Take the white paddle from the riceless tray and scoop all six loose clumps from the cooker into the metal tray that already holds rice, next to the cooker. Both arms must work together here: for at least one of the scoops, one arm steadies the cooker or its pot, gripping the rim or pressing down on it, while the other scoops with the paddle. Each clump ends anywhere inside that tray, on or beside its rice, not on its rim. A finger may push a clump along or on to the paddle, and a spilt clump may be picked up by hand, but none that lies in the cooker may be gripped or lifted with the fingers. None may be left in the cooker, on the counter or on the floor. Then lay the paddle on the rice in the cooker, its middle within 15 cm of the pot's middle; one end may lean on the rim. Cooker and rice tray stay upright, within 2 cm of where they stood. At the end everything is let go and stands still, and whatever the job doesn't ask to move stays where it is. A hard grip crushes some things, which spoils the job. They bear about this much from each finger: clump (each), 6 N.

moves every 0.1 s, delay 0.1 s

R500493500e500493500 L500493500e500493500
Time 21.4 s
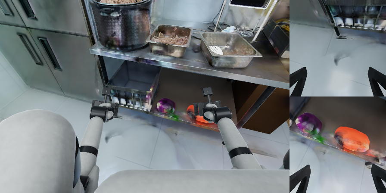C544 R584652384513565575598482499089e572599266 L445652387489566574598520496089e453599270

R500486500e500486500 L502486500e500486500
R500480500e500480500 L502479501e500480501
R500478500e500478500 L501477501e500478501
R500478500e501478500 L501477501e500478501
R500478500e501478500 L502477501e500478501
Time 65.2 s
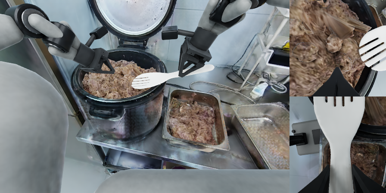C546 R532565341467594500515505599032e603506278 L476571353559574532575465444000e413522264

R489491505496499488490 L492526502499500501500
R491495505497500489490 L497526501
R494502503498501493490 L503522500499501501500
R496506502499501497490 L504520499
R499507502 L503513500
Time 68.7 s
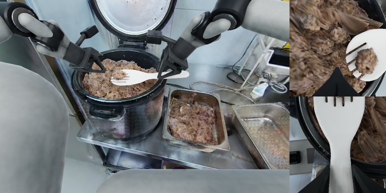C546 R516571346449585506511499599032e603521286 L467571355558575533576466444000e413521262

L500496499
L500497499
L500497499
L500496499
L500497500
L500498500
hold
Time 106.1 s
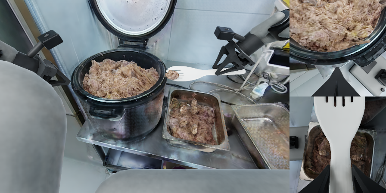C546 R565570350446584505508499600032e619517263 L445567333546577543568499427000e424490231

R554511503499510497490 L503492503
R552516501499508497490 L502494501
R550527499499506496490 L501496501
R547533498498505495490 L501497500
R541541496498503495490 L501498500
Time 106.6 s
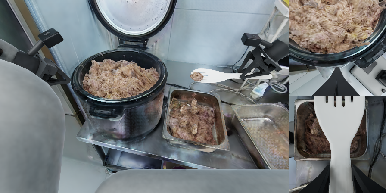C546 R592577352453587512523499597032e620515257 L445566333547577544568500427000e423491231

R536545494499502495490 L501498500
R533549492498501494490
R532549492498501494490 Le497505498
R528545494498500493490 Le497506498
R522543494497499492490e503523505
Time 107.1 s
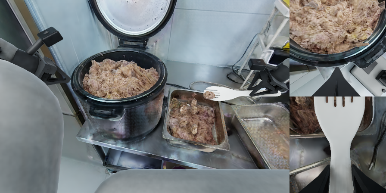C546 R610598349463592512526498596032e621521258 L445565333547577544568500427000e423491230

R510531497496499489490e502518505
R502521497495500485490
R488505501495498483490
R483493506496498482490
R481485508496498482490
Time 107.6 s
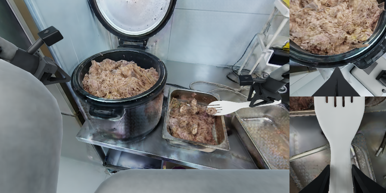C546 R614609348487599504527499596032e621527261 L446564334547577544568501427000e423492230

R480483508496499483490
R480483506495499484490
R479481507496498485490
R482480508497498486490
R484480507497499487490
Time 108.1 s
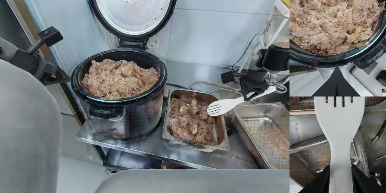C546 R607601350517598496526500597032e617527268 L446565334547577544568500427000e423492230

R493481504499499493490 Le497505498
R501480503e496481500 Le497505498
R508469499502501506490e501472488 L502496502
R509455502504501510490 L502496502
R509442504506501514490
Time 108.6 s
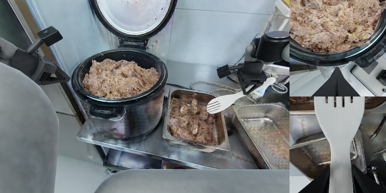C546 R603594349521597493524502597032e615522271 L445565334546577544568501427000e422494229

R502441502506500517490
R494446500505499518490
R490449500505500517490
R475460500505500516490
R465470500505500516490
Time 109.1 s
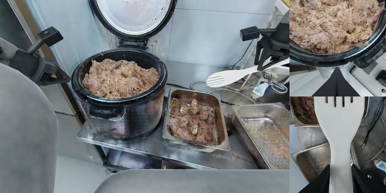C546 R599564351488599503525500597032e617511260 L446565333547577544568500427000e422494229

R452488500504499513490
R445499500503499510490
R442506500502498509490
R439509501502497509490
R439512501501498508490
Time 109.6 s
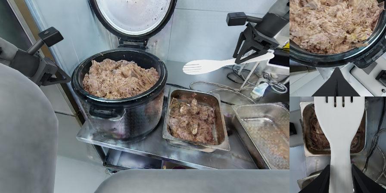C546 R575560351468594510524498597032e617510262 L446565333547577544568500427000e422494229

R439513500501498508490
R438513501501498508490e491515526
R439512503501498507490
R439510507501498506490 Le498504499
R438507510502499506490 Le498504499
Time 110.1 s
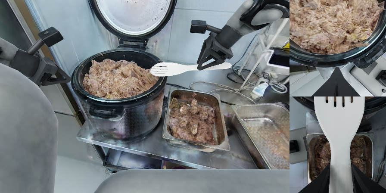C546 R546566352457589512523499597032e612518274 L446565333547577544568500427000e422494229

R438509511501499506490 L501496502
R440510513500499506490 L501496502
R440509514500499506490
R439508513501499505490 L501501498
R441511513501500505490
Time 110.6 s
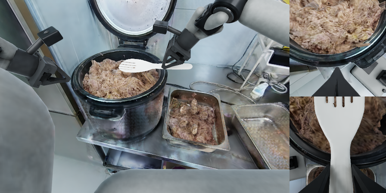C546 R517569358448584513522499597032e600529291 L445565334547577544568501427000e422495229

R441512512501500505490
R450517510500500505490
R457521508500499504490
R471526506501500503490
R479527505501500503490
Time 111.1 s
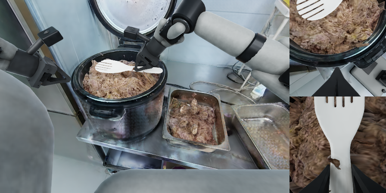C546 R494576363442580514523499597032e584539301 L446565333547577544568500427000e422495229

R489521503
R496515502
R499507502
R498504502
R499503502
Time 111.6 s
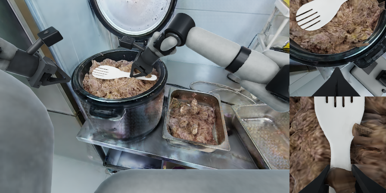C546 R490583364441579514523500597032e581545302 L446565333547577544568500427000e422495229

R499503502
R499502502
R499502502
R499502502
R499501501
hold
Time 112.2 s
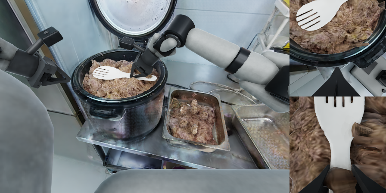C546 R490584364441579515523499597032e581545301 L446565333547577544568500427000e422495229

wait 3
R500500500500500500521
R500500500500500500521
R500499500500500500520
hold
hold
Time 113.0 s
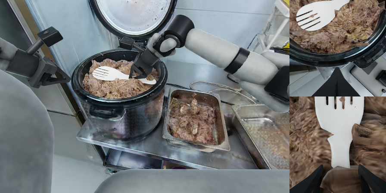C546 R490584364440579515523499597051e581545301 L446565333547577544568500427000e422495229

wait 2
R507487498
R513475497
R517464493
R518460491
R517462482
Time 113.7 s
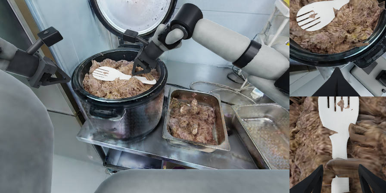C546 R493578364441579516523498597052e584542301 L446565333547577544568500427000e422495229

R518462477
R517462474
R518462474
R511478483
R506492494
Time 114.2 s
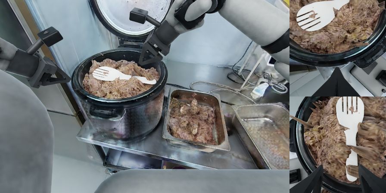C546 R501558352440579515522499597052e592535297 L446565333547577544568500427000e422495229

R502500498
R502501498
R502501498
R502500498
R502501498
hold
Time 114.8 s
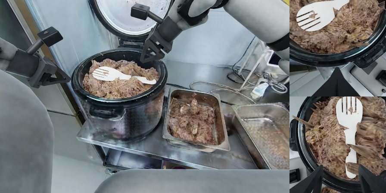C546 R502557352440579515523498597052e593534297 L446565333547577544568500427000e422495229

hold
hold
hold
hold
hold
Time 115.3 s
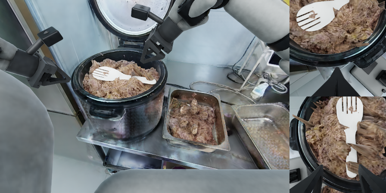C546 R502557352440579515523498597052e593534297 L446565333547577544568500427000e422495229

hold
hold
hold
hold
hold
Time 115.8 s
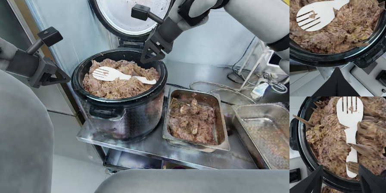C546 R502557351440579515523498597052e593534297 L446565333547577544568500427000e422495229

hold
hold
hold
hold
hold
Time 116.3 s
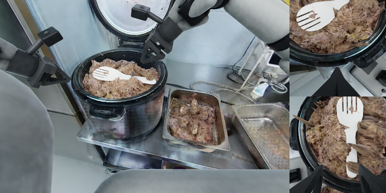C546 R502557351440579515523498597052e593534297 L446565333547577544568500427000e422495229

done
